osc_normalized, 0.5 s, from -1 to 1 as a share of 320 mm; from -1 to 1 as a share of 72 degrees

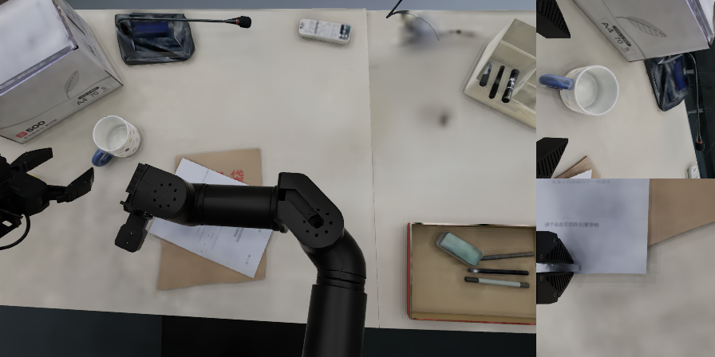R 389 124 40, 5 11 -99, 37 92 13, 9. L 466 302 153, 64 -29 -72, -41 -91 0, 108. Camera 295 -196 977, 15 6 -99, 1 -100 -6

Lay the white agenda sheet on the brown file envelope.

[0.192, -0.153, -0.008, 0.021, -0.019, -0.479, 1.00, 0.000, 0.000, 0.000, 0.000, 0.000, 0.000, -1.00]
